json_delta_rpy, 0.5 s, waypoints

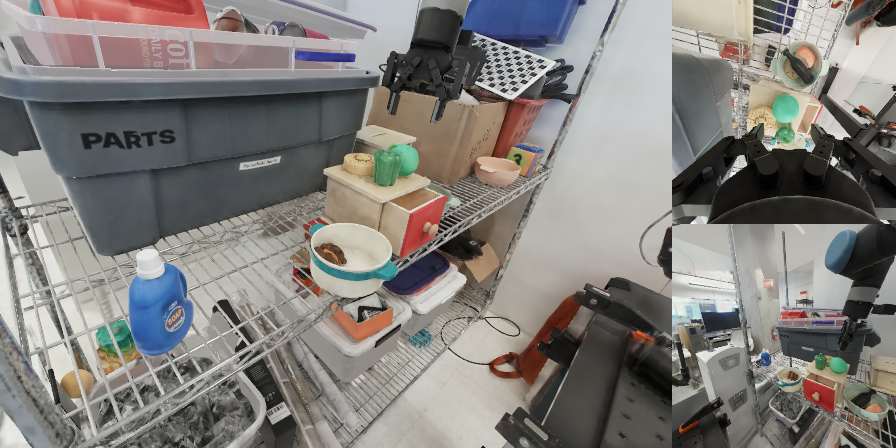R 718 -144 224, -8 25 -96, -96 -27 1, 72. Camera 358 372 345, 61 -60 -51, -66 -75 9

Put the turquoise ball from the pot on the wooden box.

{"arm": {"position": {"x": 0.1, "y": -0.1, "z": 1.9}, "rotation": {"roll": -0.1, "pitch": -0.2, "yaw": 0.0}}}
